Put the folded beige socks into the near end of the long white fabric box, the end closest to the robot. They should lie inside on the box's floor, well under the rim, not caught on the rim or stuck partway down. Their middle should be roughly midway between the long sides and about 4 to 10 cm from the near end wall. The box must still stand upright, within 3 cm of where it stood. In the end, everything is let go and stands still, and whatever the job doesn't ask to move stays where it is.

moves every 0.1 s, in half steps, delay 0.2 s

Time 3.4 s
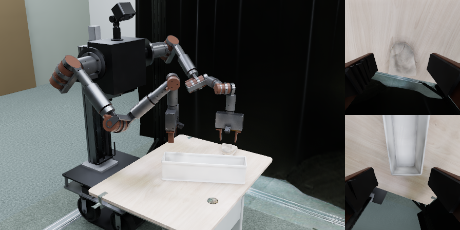C520 R500672634500600500487500401072e441646616 L576699689498600496405500532072e547633763

L498514497
L499528491498498501500
L499546488495496503500
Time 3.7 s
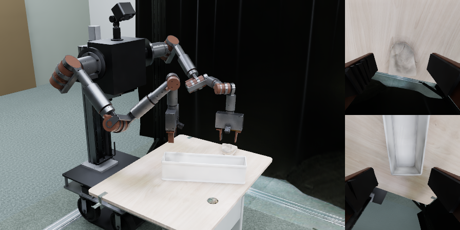C520 R500672634500600500487500401072e441646616 L576700689498600495405500532072e547633763

L498560487494496502500
L498554494496498501500
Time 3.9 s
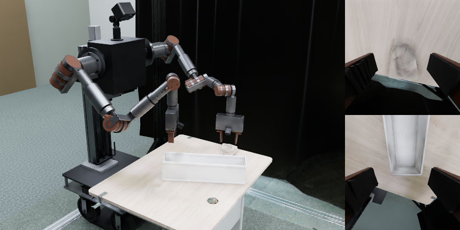C520 R500672634500600500487500401072e441646616 L577703688498600494405500531072e547633763

L497544499
L501536504
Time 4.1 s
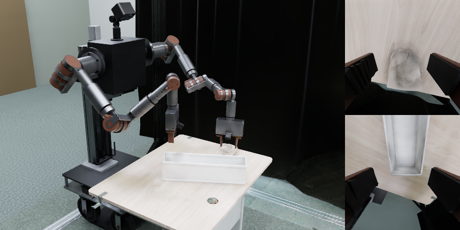C520 R500672634500600500487500401072e441646616 L576710686498600491405501530072e545634763

L501530509e510506510
L501526509e512504511
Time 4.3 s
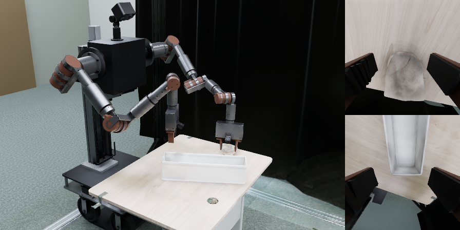C520 R500672634500600500487500401072e441646616 L577714686498600491404500530072e545635763

L506524508
L502514503500500500495
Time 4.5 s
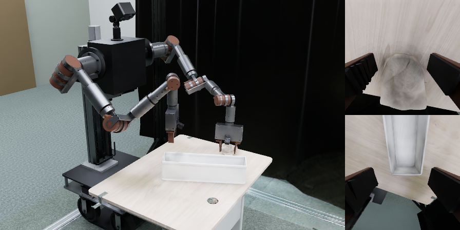C520 R500672634500600500487500401072e441646616 L576716687497599490405500530072e546635764

L499504503500500500495
L500500500500500500493
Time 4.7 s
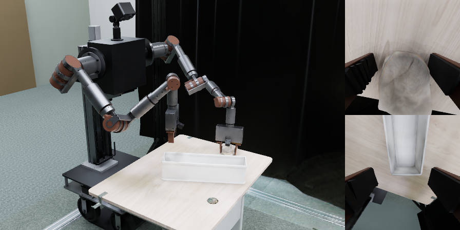C520 R500672634500600500487500401072e441646616 L577718688497600491404500529069e546636764

L500500500500500500493
L500500500500500500493
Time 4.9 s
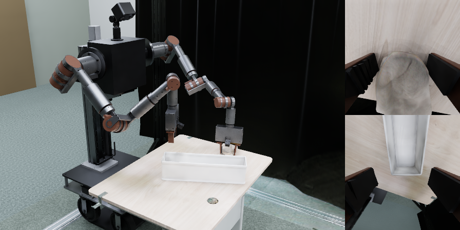C520 R500672634500600500487500401072e441646616 L576718687497600491404500530067e546636764

L500500500500500500493
L500500500500500500493
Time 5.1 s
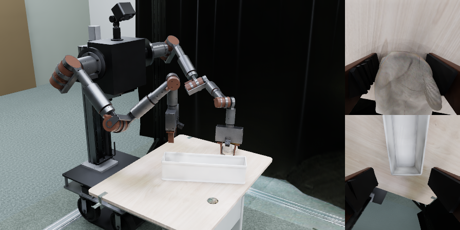C520 R500672634500600500487500401072e441646616 L577719688497600491404500530062e546636764

L500500500500500500493
L500500500500500500495
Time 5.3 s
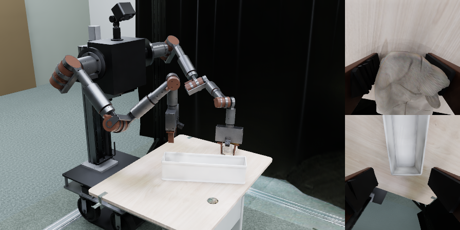C520 R500672634500600500487500401072e441646616 L577719688497600491404500530060e546636764

L500500500500500500507
hold
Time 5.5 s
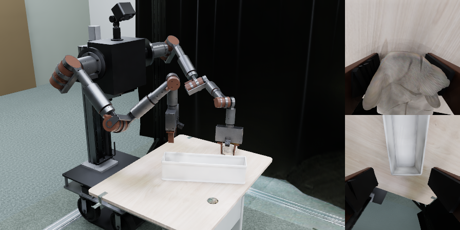C520 R500672634500600500487500401072e441646616 L576719688497600491404500530060e546636764

hold
hold
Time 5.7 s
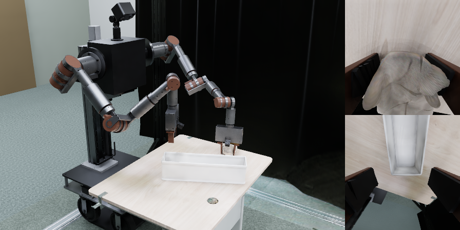C520 R500672634500600500487500401072e441646616 L576719688497600491404500530060e546636764

hold
L492490498501486502500
L485480496501472502500
